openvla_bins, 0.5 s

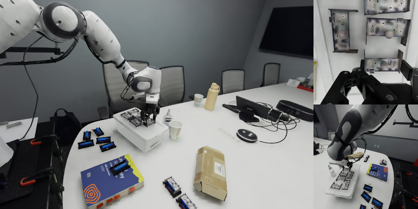R -44 111 957, -9 89 45, 69 -27 67, 71. Camera 664, 8 -89 -45

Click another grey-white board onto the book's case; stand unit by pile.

125 103 101 126 129 129 87
